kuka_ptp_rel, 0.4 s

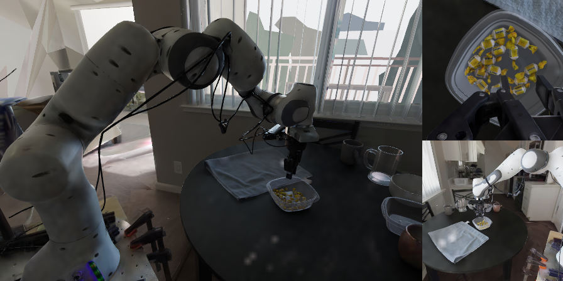R joints -14 45 10 -85 -9 130 73, 712 -67 117, -1 0 -100, 95 30 -1, 38. Camera 35 -514 601, 51 75 -41, 82 -57 -1

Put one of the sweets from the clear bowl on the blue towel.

PTP_REL {A1 0.34, A2 3.53, A3 -0.11, A4 2.53, A5 -0.70, A6 1.07, A7 -1.42}
GRIP(26.7)
